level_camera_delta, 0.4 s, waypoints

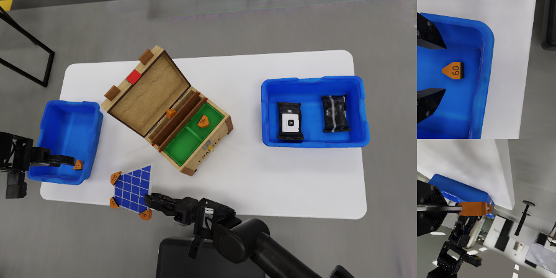R -318 738 3, -95 13 28, -23 -91 -36, 5. L -661 771 128, 0 100 1, -100 0 -3, 57. Camera 855, -17 96 24, 99 17 0

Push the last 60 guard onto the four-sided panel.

R501500501500500501495 L498500500500500501500
